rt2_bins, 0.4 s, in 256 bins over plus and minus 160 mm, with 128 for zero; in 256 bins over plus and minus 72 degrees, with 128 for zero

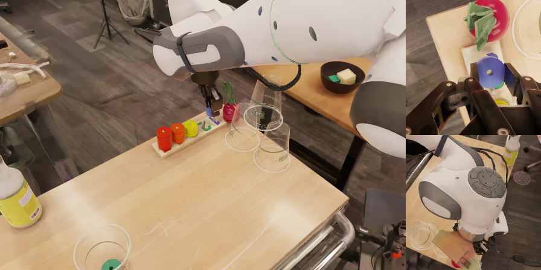R 651 -232 60, -12 -15 -98, -73 68 -1, 35. Camera 378 400 620, 31 -65 -69, -90 -43 0

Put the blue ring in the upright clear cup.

0 128 128 128 128 128 128 181
